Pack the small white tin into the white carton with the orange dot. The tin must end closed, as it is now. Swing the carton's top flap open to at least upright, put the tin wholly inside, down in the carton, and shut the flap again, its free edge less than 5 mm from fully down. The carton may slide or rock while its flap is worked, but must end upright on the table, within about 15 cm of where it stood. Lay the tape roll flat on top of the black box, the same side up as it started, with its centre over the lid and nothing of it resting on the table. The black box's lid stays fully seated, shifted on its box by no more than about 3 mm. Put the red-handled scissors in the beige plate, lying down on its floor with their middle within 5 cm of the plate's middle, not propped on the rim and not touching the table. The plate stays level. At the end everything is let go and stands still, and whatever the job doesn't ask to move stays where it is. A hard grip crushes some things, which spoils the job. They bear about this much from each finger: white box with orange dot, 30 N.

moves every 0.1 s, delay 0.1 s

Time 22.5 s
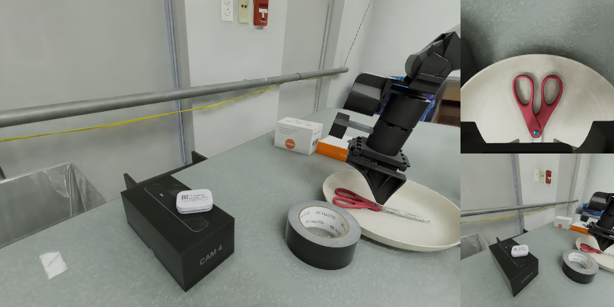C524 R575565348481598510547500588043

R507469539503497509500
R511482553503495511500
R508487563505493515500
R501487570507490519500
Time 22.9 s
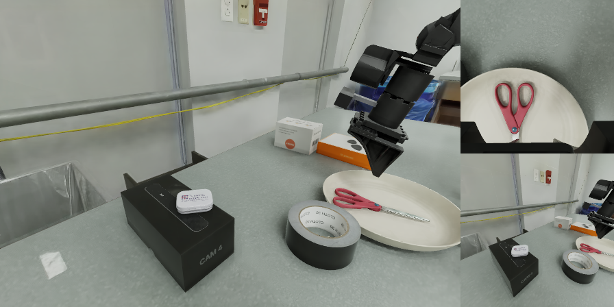C524 R578557361474596514549501587043

R495487574509488522500
R492488576509487523500
R492489577510487523500
R492488576510487523500
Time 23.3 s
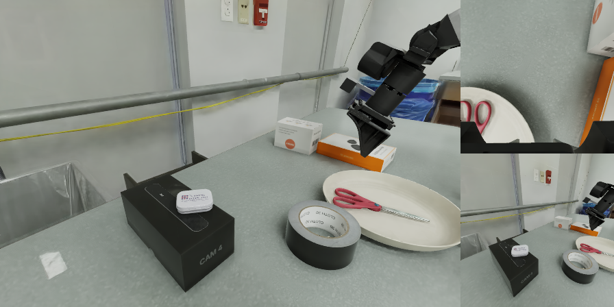C524 R582556383458589517546505589043

R492486576511487523500
R493485576511487523500
R494485575511488522500
R496485574511488522500
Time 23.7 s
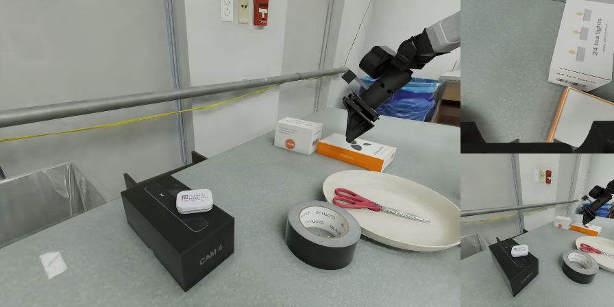C524 R583556407441578520540507591043

R497486573511489522500
R498486571510489522500
R496487566510490521500
R494489561509490519500
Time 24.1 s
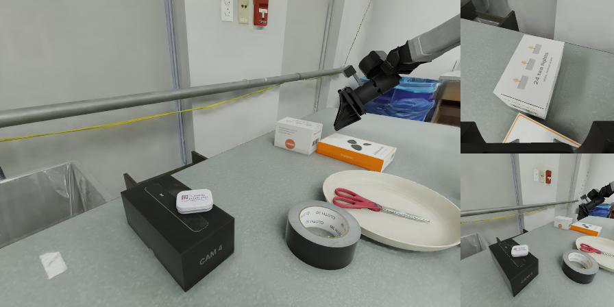C524 R585555432426564523534506594043

R484494548507492516500
R476499540505493513500
R466507528503495509500
R458511523502497507500
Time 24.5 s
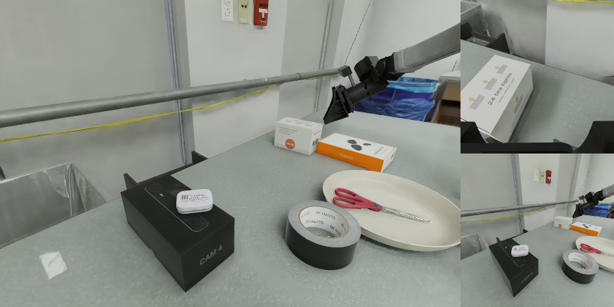C524 R582556450418551524530503595043

R458510516501498505500
R462508513501499504500
R478501510501501503500
R493497509501502502500
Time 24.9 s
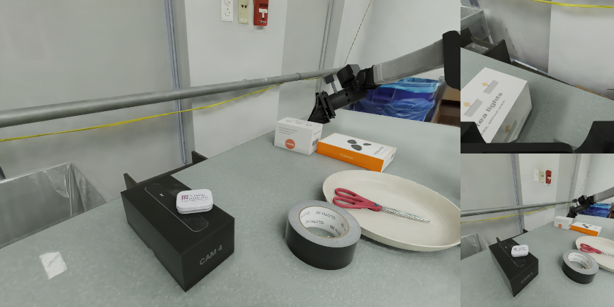C524 R569561453415548522526504596043

R501495508
R503495508
R504495508
R504497508
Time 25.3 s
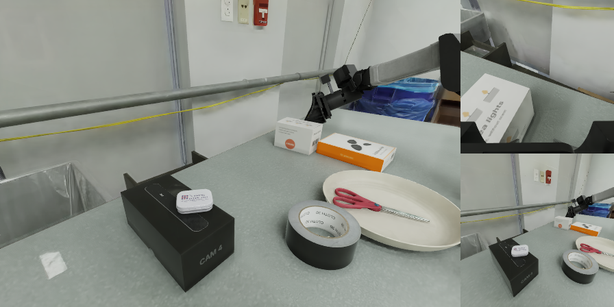C524 R567561453414547521527505596043

R504497507
R503499505
R502502502
R500503500
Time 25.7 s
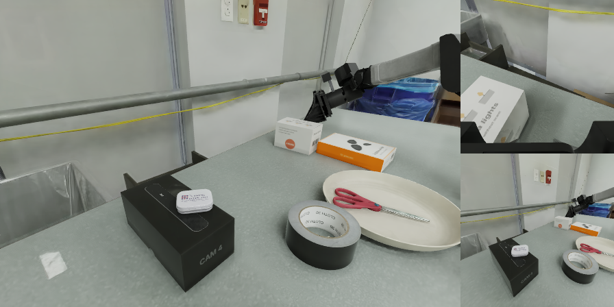C524 R568560455414546523528503596043

R499502499
hold
hold
R499499499
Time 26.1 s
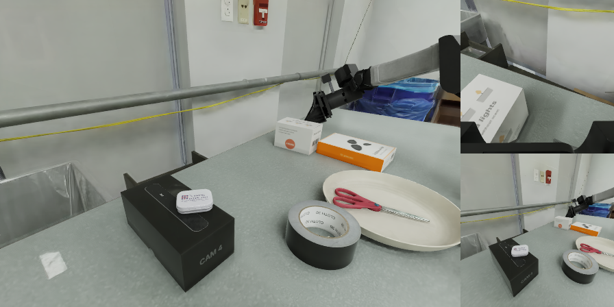C524 R568561455415546523528503596043

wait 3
R497499496
R494498494500498500500
R493498491
R492497489499497499500
R490496487498497499500
R489492486499496499500
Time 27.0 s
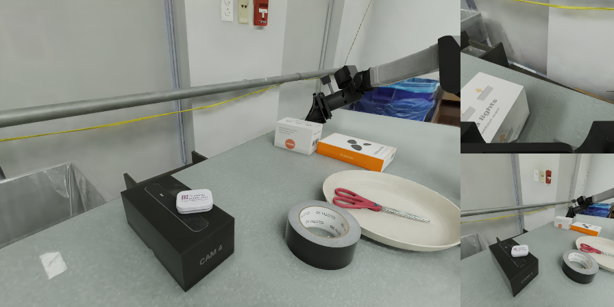C524 R567562455415547523528504596043

R490491487499497499500
R493491489
R495489491
R497488491
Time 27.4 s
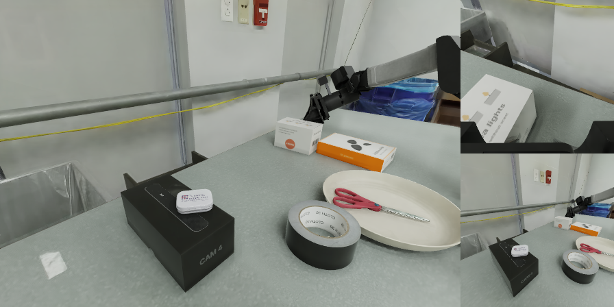C524 R565562452414547520526505597043

R496483491
R495479491
R494473491
R493470491
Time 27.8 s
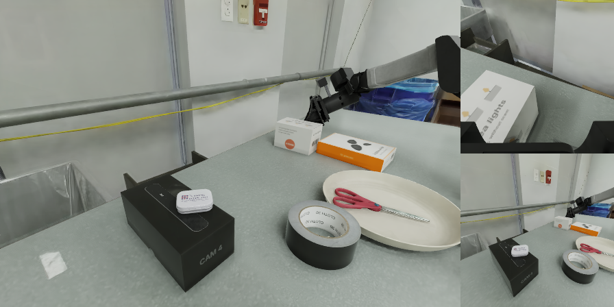C524 R565564451415548520526506596043

R493469490
R493470490
R493472490
R494474489
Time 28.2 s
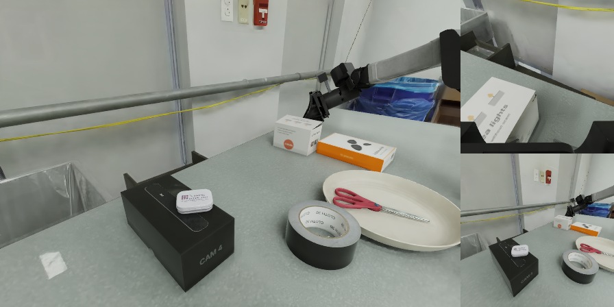C524 R563559450415548520525505597043

R494475489
R494474488
R494473488
R494473488
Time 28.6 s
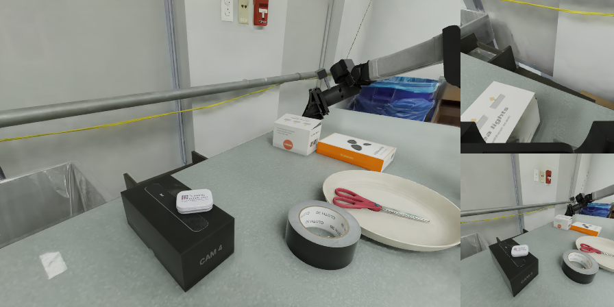C524 R562557450415548520525504597043

R494473487
R495474487
R495474487
R495474487
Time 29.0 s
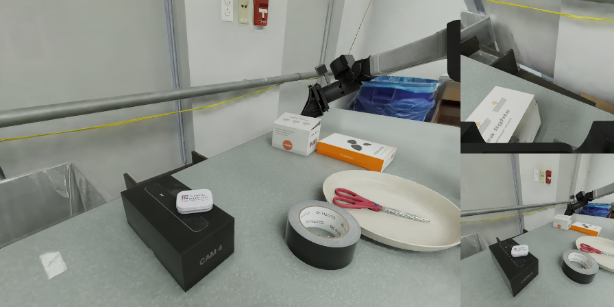C524 R561553448415548520525504597043

R497474490
R499473492500500501500
R504471497501501501500
R508467502502503502500
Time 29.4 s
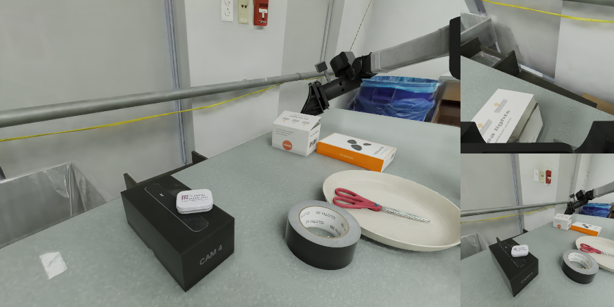C524 R561552447415548520525505597043

R517469502498506504500
R524471500495509506500
R535478498490513508511
R542484497486515510511
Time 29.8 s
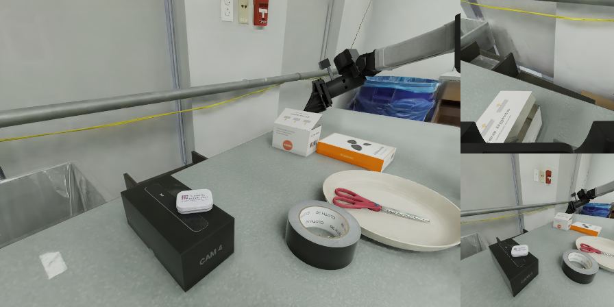C524 R565550447415548523531510595046

R536487493485516512510
R529486488485516513500
R513481478484516515500
R503474473485516516500
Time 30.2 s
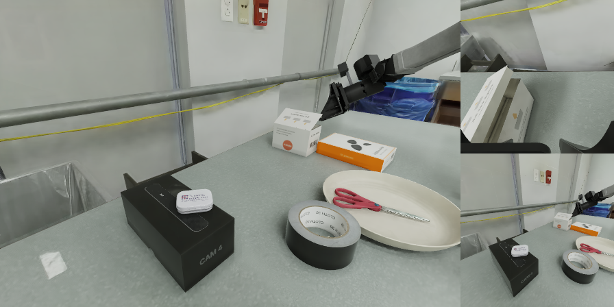C524 R579554445417547531548530582059

R494469470485517517500
R492468470486518516500
R492470471486519515500
R492473471485520515500
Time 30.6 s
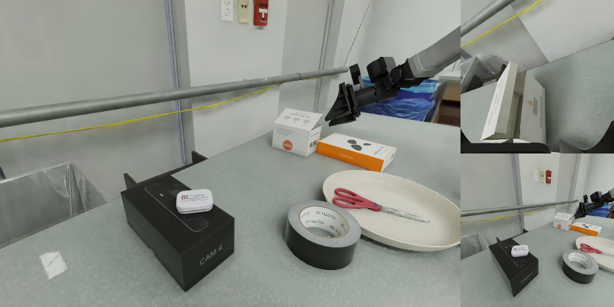C524 R581552434418544536556552564059

R492477476485519514500
R492479480486519514500
R491482485486519515500
R490484485485520517500
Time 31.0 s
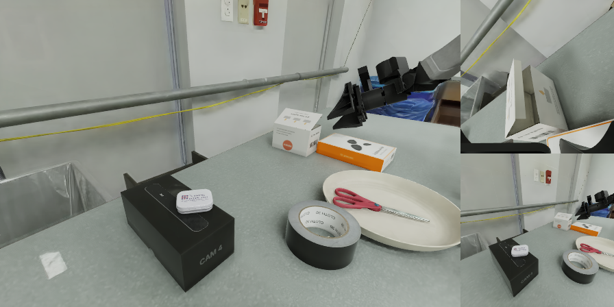C524 R579551426420542544559568542059

R487486488483522519500
R486486491482523520500
R485485496484522519500
R486483499486520518500
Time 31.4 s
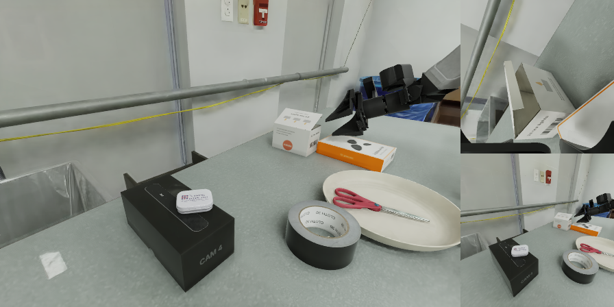C524 R576553421425541551555582515059

R487482503490516515500
R488485505492513512500
R487489507493509509500
R486495507493507507500
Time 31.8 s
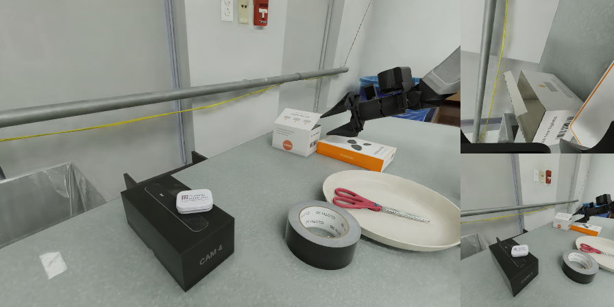C524 R572551422428538558545589497059

R489497506495504505500
R493498504497502503500
R497498501
R498498500
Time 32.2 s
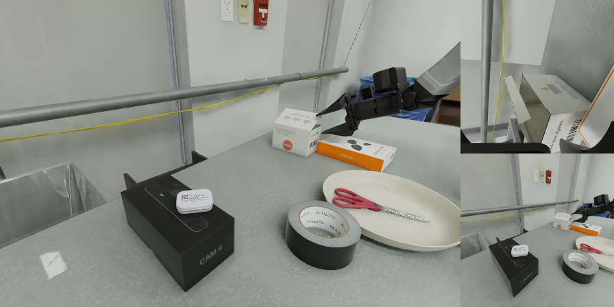C524 R569551423429538559541591490059

R497498500
R498498500
R498498499
R498499499
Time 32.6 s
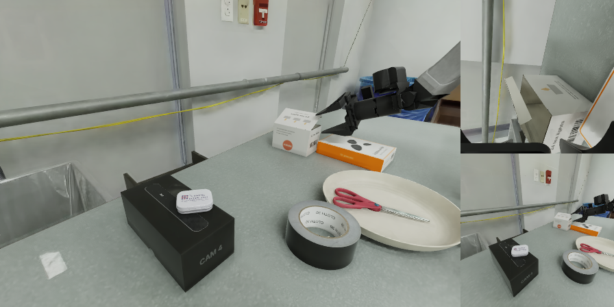C524 R569550423429538560540591490059

R498500499
hold
hold
hold
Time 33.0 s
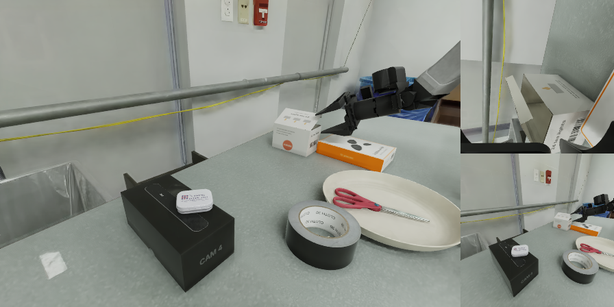C524 R569550423429538559540591490059

hold
R498500502
R496500504500499500500
R494500505500498500500
R493502505500497500500
R494504502499497499500
R495505500498497499500
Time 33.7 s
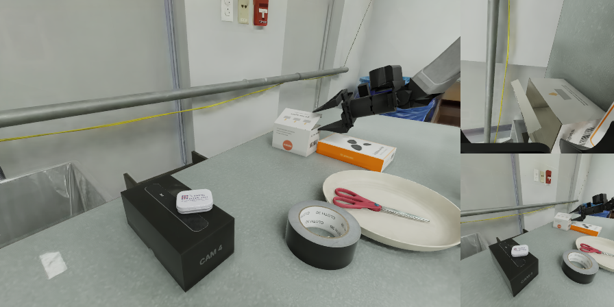C524 R567549426428535560539592492059

R495503498497497499500
R495501498497497499500
R494497498498497499500
R493495498498497499500
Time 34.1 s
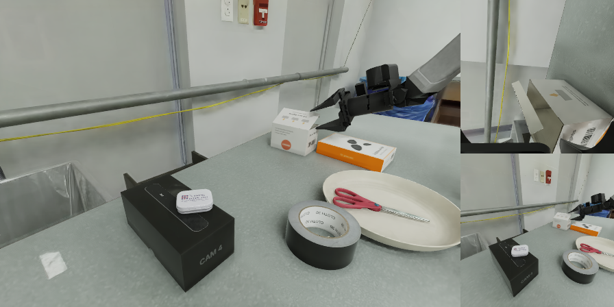C524 R566548428428536560539592492059

R493493499498498499500
R494492499498498499500
R494492499501497498500
R494493498503497497500
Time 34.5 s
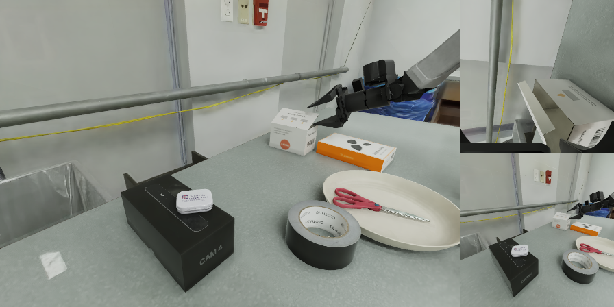C524 R563545429427536559539592493059

R492494495509495493495
R490496492515493491495
R490496491520492489490
R491493492523492488495
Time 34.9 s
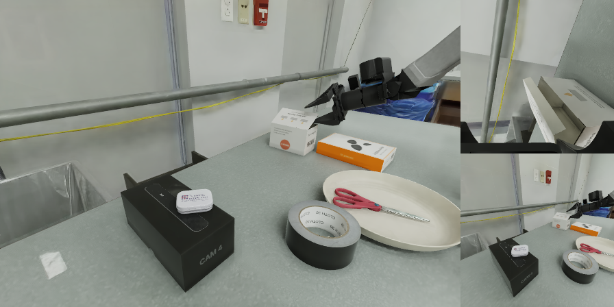C524 R560545428426535558544590501051

R492492493526493488495
R493492493527493488496
R494494495528494490489
R494494498530496493495
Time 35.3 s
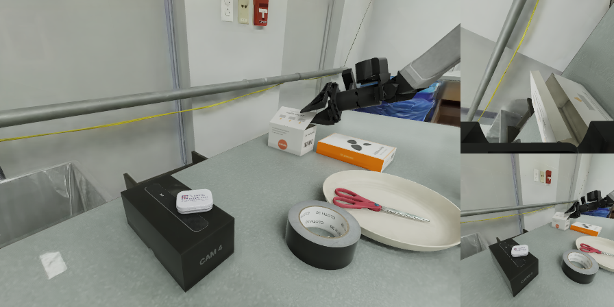C524 R556546425425532558552582523037

R495495502531497496496
R495500504531499497493
R495506505529500498500
R496509504526501498500
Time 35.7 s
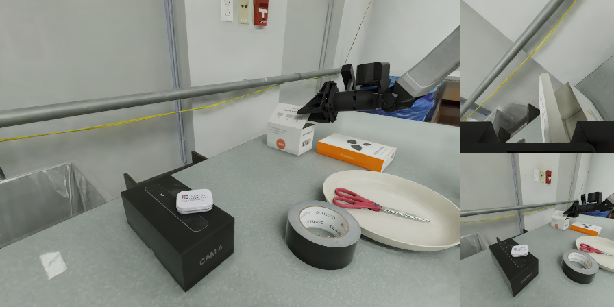C524 R553544426424518562554571546029

R499506502519500498495
R502500501513501499495
R504496500508501499500
R504497499505501499500
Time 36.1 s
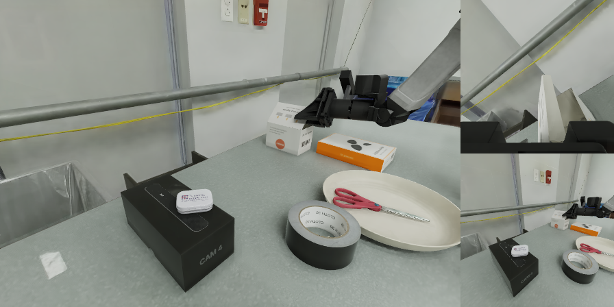C524 R551546427424508564554562557023

R504502497503500498489
R504503497502500498495
R503502497501500499491
R502500498501500500493
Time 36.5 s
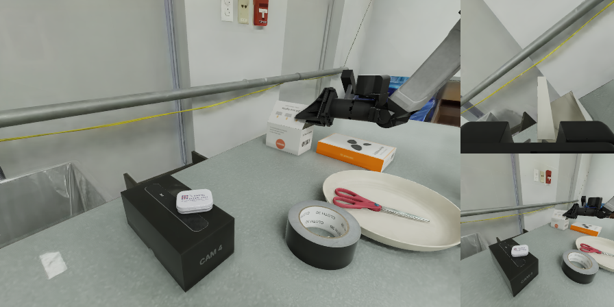C524 R552546427424507564555560559015

R501498500500500500492
R501497500500500500496
R500497501500500500495
R500497501
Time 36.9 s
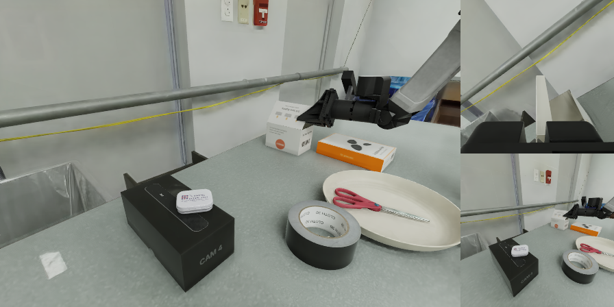C524 R552547426424507564555559559000

R500497500
R500497501
R500497501500500500505
R500497501
R500497500
R500497500
R500497500
R500498500
R500498500
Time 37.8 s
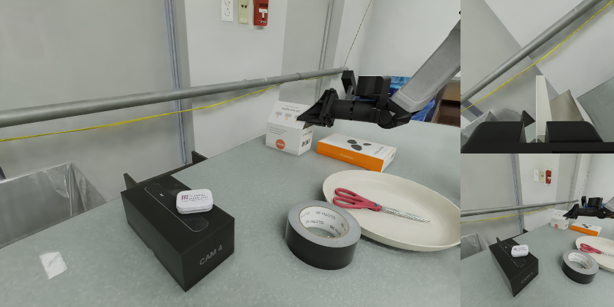C524 R552547426424507564555559559000

R500498500
hold
hold
hold
hold
R500498500
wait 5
R498499499504500496500
R497498498509500493500
R496497496515500486500
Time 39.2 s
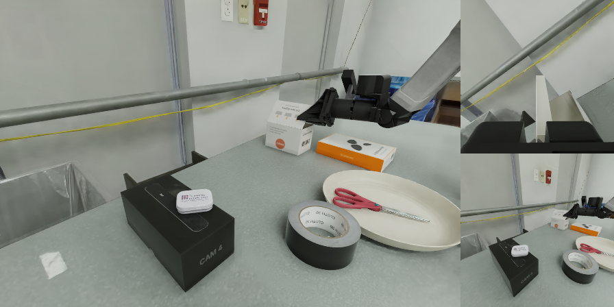C524 R552546426424507564556558560000

R494497493520500481500
R493499490522500478500
R494501491524501476500
R496505493524502475500
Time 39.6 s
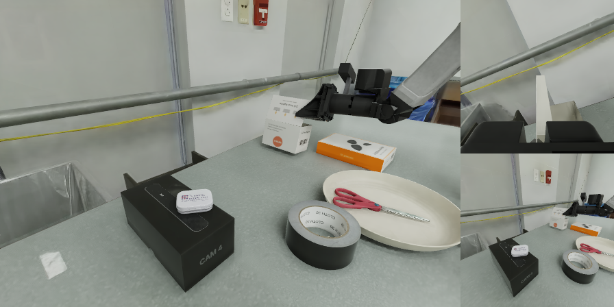C524 R550543424424506564562536570000

R498508494525503474500
R499509495525503473500
R499509495525503473500
R499509496525503473500
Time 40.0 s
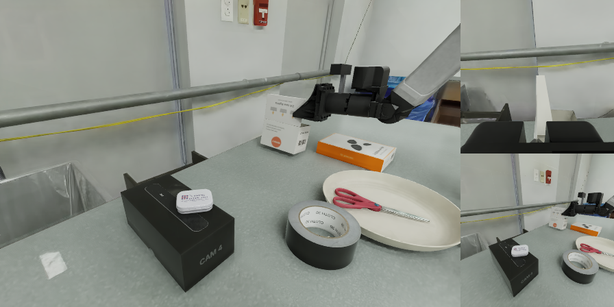C524 R547542421425506565566503575000

R500509496526503473500
R500510496526503474500
R501511496526503474500
R501510497527503475500
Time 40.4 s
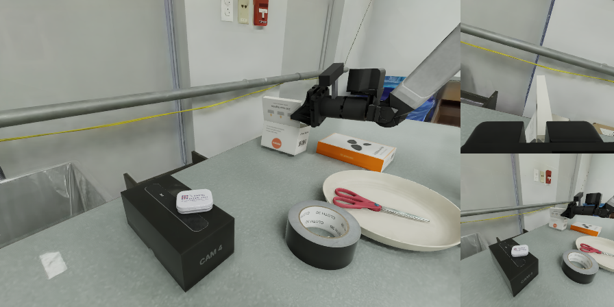C524 R545543418426508567562469572000

R500510497527503475500
R499512497527502475500
R498516497527502473500
R500517497523502476500
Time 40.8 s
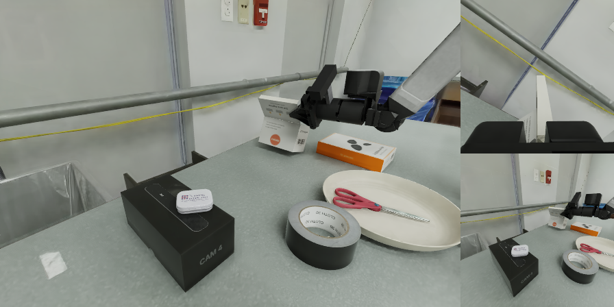C524 R543541417428505569552439560000

R501515498520503479500
R502503499515503484500
R502492500511503488500
R501485500508503491500
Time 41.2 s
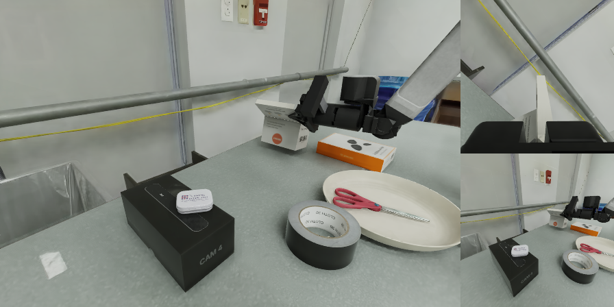C524 R542541415429506570540421547000

R501477499506503493500
R498473498506506495500
R495473498505509496500
R491482498503516496500
